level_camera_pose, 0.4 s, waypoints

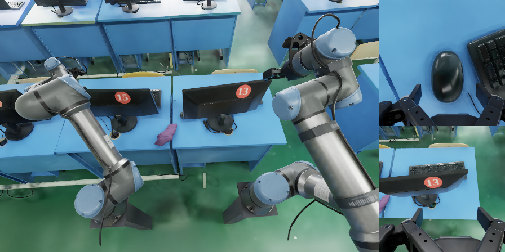R 337 581 559, -5 88 48, 100 3 6, 88. L -740 1035 870, 7 99 11, 95 -4 -30, 88. Camera 1091, -2 86 51, 100 2 0
R584645390495588548600503506088 L315759467507599511595496470088

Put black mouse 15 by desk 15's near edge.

L316769469506599511595497468088
